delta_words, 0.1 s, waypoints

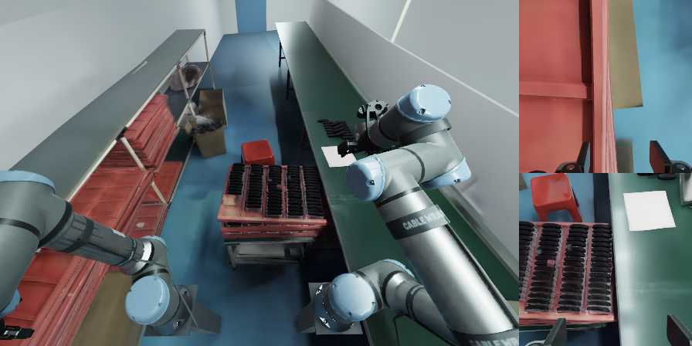R 313 470 493, 1 88 48, 100 -1 -1, 87. L -854 853 33, -9 100 1, 100 9 -4, 56. Camera 902, -2 75 66, 100 3 0

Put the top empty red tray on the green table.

L left 8 down 5 near 8 tipaway 0 open 1
